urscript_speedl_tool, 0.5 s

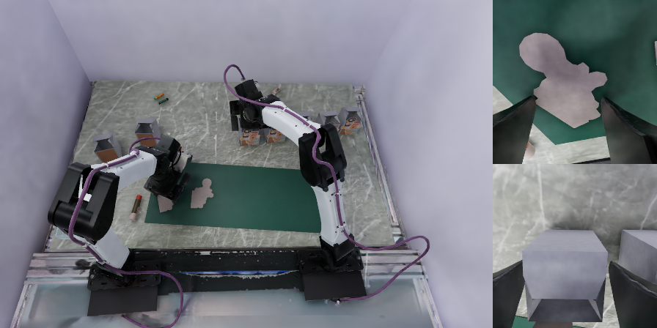R 61 878 649, -8 83 56, 99 0 15, 83. L -209 935 389, 6 99 12, 92 0 -40, 68. Camera 952, 5 87 49, 100 -6 0

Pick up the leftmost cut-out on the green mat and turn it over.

speedl(in_tool([-0.003, 0.002, -0.020, 0.01, 0.01, 0.00]), a=5) # right
rq_move(12) # right
speedl(in_tool([0.066, -0.002, -0.111, -0.29, 0.43, -0.14]), a=5) # left
rq_move(87) # left
